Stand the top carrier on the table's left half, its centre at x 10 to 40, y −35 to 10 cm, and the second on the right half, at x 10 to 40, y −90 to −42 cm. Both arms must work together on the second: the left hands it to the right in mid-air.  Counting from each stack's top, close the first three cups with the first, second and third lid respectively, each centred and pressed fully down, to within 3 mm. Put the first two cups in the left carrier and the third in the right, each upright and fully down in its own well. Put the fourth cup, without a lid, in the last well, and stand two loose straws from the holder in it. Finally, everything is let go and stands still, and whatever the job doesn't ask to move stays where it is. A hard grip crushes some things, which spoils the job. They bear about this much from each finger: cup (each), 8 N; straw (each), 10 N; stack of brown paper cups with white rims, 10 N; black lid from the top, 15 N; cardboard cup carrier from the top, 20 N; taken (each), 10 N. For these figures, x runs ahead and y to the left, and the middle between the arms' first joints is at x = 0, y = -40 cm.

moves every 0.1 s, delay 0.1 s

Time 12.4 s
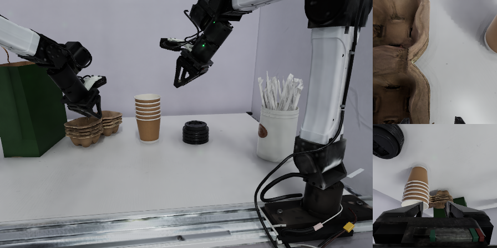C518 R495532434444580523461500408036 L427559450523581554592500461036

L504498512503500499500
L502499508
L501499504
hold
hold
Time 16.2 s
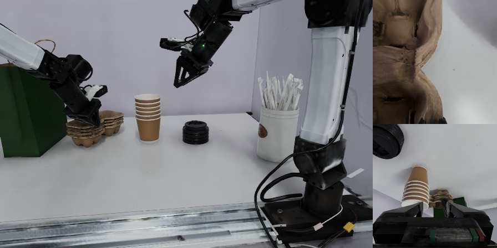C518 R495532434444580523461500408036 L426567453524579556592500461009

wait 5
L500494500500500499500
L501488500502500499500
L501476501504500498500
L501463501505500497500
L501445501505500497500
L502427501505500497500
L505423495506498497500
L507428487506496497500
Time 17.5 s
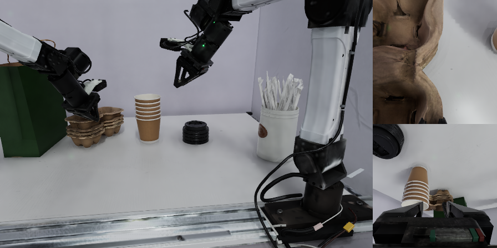C518 R495532434444580523461500408036 L427559453524579556592499461009

L509452469503492498500
L512472459501489499500
L512485458501488500500
L508495456500485501500
L504496459501483501500
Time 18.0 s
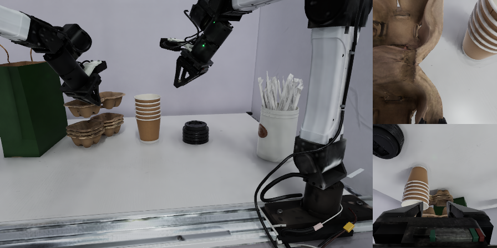C518 R495532434444580523461500408036 L433547441524578558593498464009

L504495459502481501500
L500491472503485500500
L500489472503484500500
L499491470503483500500
L499494462503482501500
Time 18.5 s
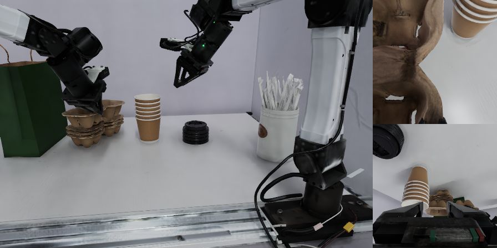C518 R495532434444580523461500408036 L438550427516580558597498476009

L504495454503482501500
L504495454503482501500
L500494457503480501500
L493493473504483501500
L492495473504483501500
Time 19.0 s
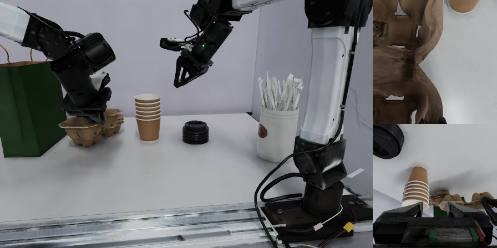C518 R495532434444580523461500408036 L444552410508581558599498489009

L494497471504483501500
L497500465504482502500
L500512465503484503500
L499522472504485503500
L496527482504486503500
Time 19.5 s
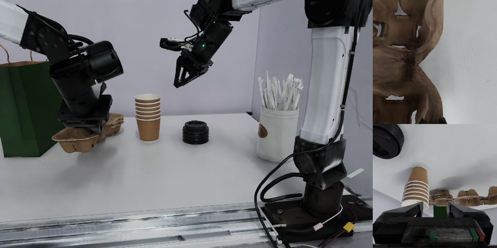C518 R495532434444580523461500408036 L447555396501582558600497502009

L492527492505489504500
L490525498505492504500
L492521503506494503500
L495516504506496502500
L497512504507497501500
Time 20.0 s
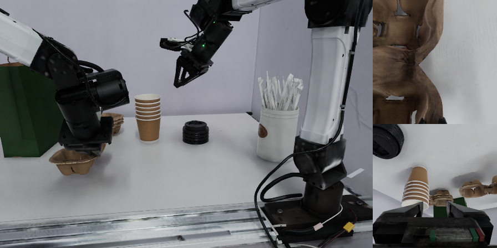C518 R495532434444580523461500408036 L446566392494583556599500510009

L497509504507497502500
L497508504507498502500
L497508504506498503500
L496509503506498503500
L496508503506498503500
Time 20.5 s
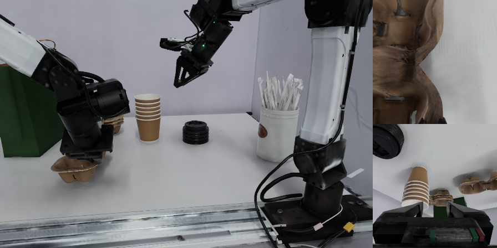C518 R495532434444580523461500408036 L446570392495582556599498511009

L495506503506498503500
L495502503506498503500
L496500503506498503500
L495499503506498504500
L495499503505498504500
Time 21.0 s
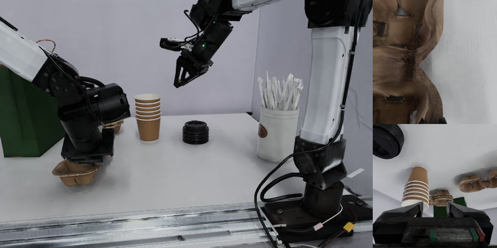C518 R495532434444580523461500408036 L447572392496582557599497512009

L495499503505498504500
L495499503505499504500
L496498503504499503500
L496498502502499502500
L497499501
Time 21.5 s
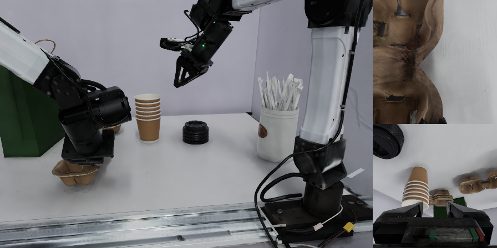C518 R495532434444580523461500408036 L446572392493580560599499513009

L497500500
L498500499
hold
hold
hold
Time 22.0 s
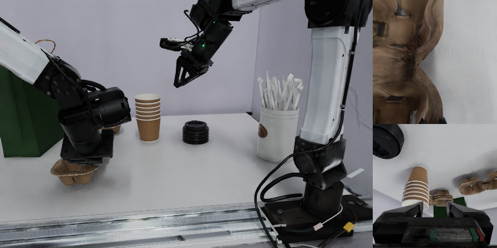C518 R495532434444580523461500408036 L445572392492579560599501513009

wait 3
L501503500
L501506500
L501507500
L502510500
L502511500
L502511500
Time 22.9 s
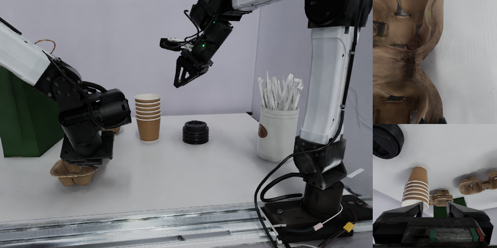C518 R495532434444580523461500408036 L445573392491579560599501513009

L502509500
L502506500
L502504500500501498528
L502504499500501499528
L501503499500501499519
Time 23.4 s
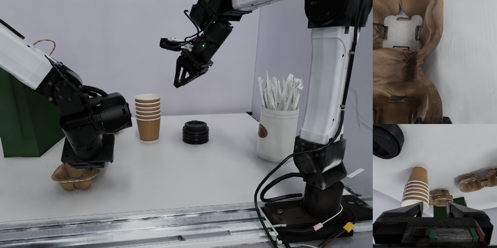C518 R495532434444580523461500408036 L445575392491579560599502513026

L502502499
L501503500
hold
hold
hold
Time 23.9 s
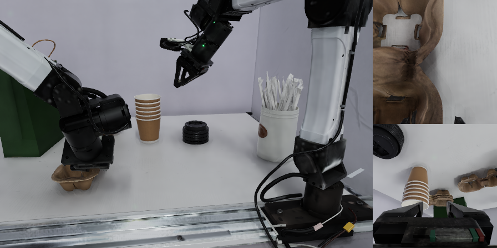C518 R495532434444580523461500408036 L445575392492579560599500513036

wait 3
L501495500500500499500
L502489500501500497500
L503476501502500494500
L505463502503500491500
L503453505503501491500
L501448508503502493500
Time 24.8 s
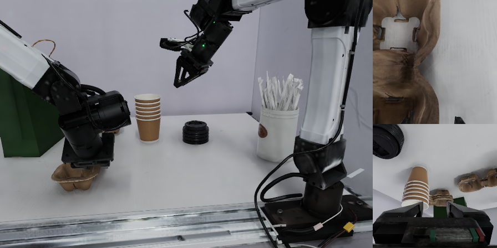C518 R495532434444580523461500408036 L446572393494579562599497513036

L494458520501506497500
L488469533500509499500
L487476537499510499500
L489479539500512498500
L491483537500515498500
